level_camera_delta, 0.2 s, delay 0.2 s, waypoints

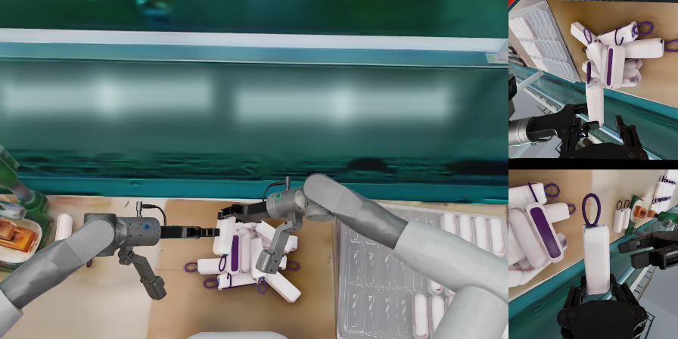R -49 1003 383, -73 67 10, -68 -73 -7, 35. L -99 980 340, 69 68 25, -72 64 27, 56. Camera 1197, 1 89 45, 100 -1 0

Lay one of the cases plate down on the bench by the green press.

R500499499500500501465 L515510500499500500498
